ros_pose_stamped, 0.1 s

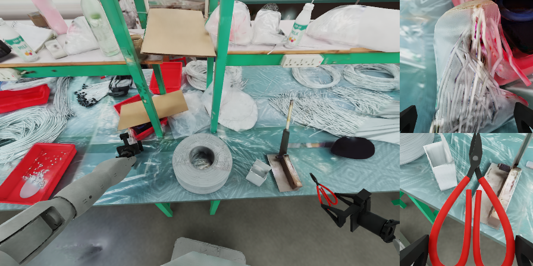R 391 -392 236, 59 52 -61, 66 -75 -1, 77. L 567 585 39, 69 42 -59, 52 -86 0, 89. Base. Head 12 54. Camera 147 71 886, 57 12 -81, 20 -98 0
right_pose: {position: {x: 0.3908, y: -0.3922, z: 0.2361}, orientation: {x: -0.840, y: -0.315, z: -0.412, w: 0.158}}
right_gripper: {position: 0.0774}
left_pose: {position: {x: 0.5667, y: 0.5845, z: 0.0385}, orientation: {x: -0.858, y: -0.238, z: -0.438, w: 0.123}}
left_gripper: {position: 0.0889}
base: {forward: 0.0000, left: 0.0000, turn_left: 0.000}
head: {pan: 0.205, tilt: 0.943}

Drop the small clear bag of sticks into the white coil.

right_pose: {position: {x: 0.3908, y: -0.3921, z: 0.2360}, orientation: {x: -0.841, y: -0.315, z: -0.412, w: 0.158}}
right_gripper: {position: 0.0373}
left_pose: {position: {x: 0.5752, y: 0.5915, z: 0.0296}, orientation: {x: -0.858, y: -0.238, z: -0.438, w: 0.124}}
left_gripper: {position: 0.0899}
